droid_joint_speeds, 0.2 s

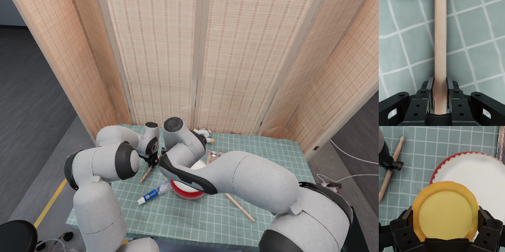R joints 20 -1 22 -123 -10 130 3, 444 110 282, 21 0 -98, -1 -100 0, 68. L joints 23 32 -20 -117 22 134 144, 543 289 22, -19 8 -98, 38 93 0, 14. Camera -51 50 1059, 68 1 -73, 5 -100 4

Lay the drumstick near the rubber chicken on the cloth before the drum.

[-0.09, 0.08, -0.10, -0.18, -0.04, 0.28, -0.13, 0.41, 0.05, -0.11, -0.05, -0.01, -0.05, -0.10, 0.04, 1.00]
